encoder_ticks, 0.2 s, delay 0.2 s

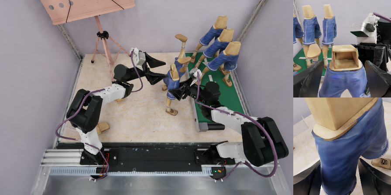R joints 16 77 29 47 -38 15, 323 -98 195, 59 81 -1, 78 -56 -28, 59. L joints -28 106 65 71 52 -23, 352 -42 311, 9 -95 31, -99 -10 -3, 69. Camera -117 19 860, 50 3 -87, 0 -100 -4
2232,2923,2377,2581,1613,2221,59,1727,3249,2786,2856,2643,1786,69

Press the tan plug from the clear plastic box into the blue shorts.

2252,2778,2411,2410,1674,2222,18,1728,3248,2786,2864,2640,1767,69
